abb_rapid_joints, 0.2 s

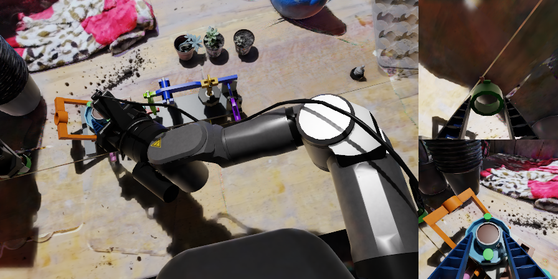R joints -87 -27 93 -92 -9 45 3, 490 168 98, 66 57 -49, 65 -76 -1, 47. L joints -75 71 -81 -67 101 70 -50, 440 395 34, -1 0 -100, 77 64 -1, 46. Camera 144 -7 841, 30 -6 -95, -21 -98 0
T_ROB_R: MoveAbsJ [-87.5,-26.9,93.0,-92.1,-8.5,44.5,2.9], vmax, fine, tool0;
T_ROB_R: g_MoveTo 47.0;
T_ROB_L: MoveAbsJ [-74.8,71.5,-80.9,-66.7,101.4,70.0,-50.3], vmax, fine, tool0;
T_ROB_L: g_MoveTo 45.8;

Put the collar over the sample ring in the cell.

T_ROB_R: MoveAbsJ [-79.4,-29.6,91.8,-98.2,9.8,49.2,9.0], vmax, fine, tool0;
T_ROB_R: g_MoveTo 44.4;
T_ROB_L: MoveAbsJ [-79.7,73.8,-79.4,-69.4,101.9,75.5,-46.9], vmax, fine, tool0;
T_ROB_L: g_MoveTo 0.0;
